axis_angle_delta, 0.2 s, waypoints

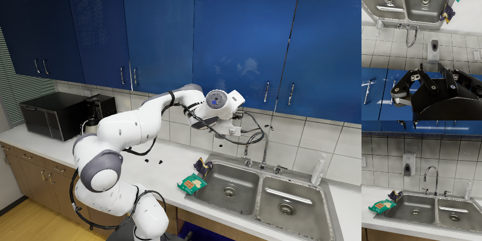R 454 -218 558, 85 0 -53, -5 100 -8, 50. Camera -489 -381 962, 83 38 -41, 41 -91 0

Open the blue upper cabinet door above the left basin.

position: -2.2 -3.3 6.5; rotation: 0.28 -0.67 -0.69 12.8; gripper: 5.0
